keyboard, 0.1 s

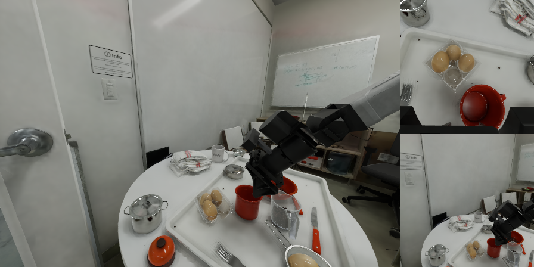R 181 265 354, -50 77 39, 45 -14 88, 40. Camera 400, 1 25 97, 100 -2 0

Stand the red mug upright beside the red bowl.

> d10 r4 s3 k1 l2
